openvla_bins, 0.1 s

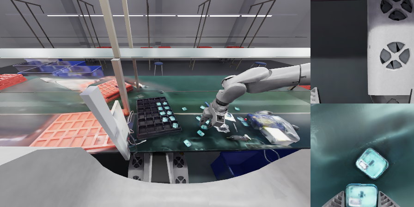R 352 158 619, 5 69 73, -95 -19 24, 41. L -263 593 549, 0 49 87, 100 0 0, 118. Base. Camera 564, 0 -78 -63

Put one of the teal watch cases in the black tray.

120 122 123 129 117 120 78 128 128 128 128 128 128 252 128 128 128
